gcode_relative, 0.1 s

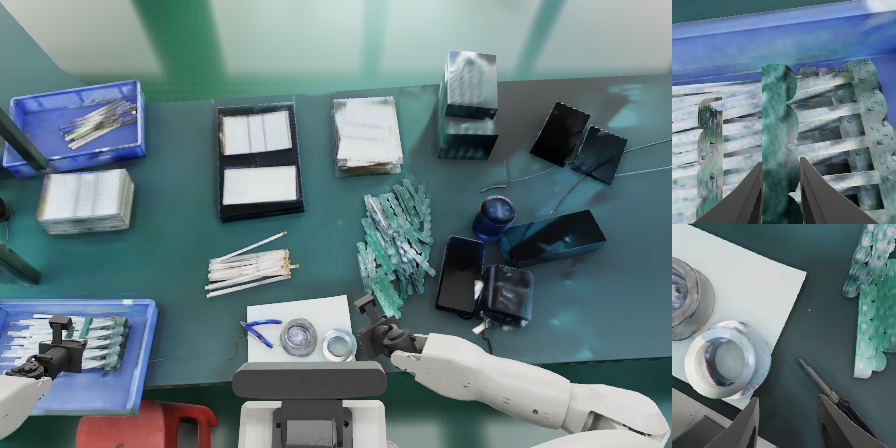R 385 -117 145, 44 27 -86, 50 -87 -2, 35. L 375 620 96, 61 -5 -79, -12 -99 -3, 22. Camera 32 -32 1368, 47 0 -88, -1 -100 0

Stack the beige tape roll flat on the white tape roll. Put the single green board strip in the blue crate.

T1 G91 G1 X0.0 Y0.0 Z0.0 A0.0 B0.0 C0.0 S36.2
T2 G91 G1 X-0.6 Y1.8 Z-3.8 A0.0 B0.0 C0.0 S16.4
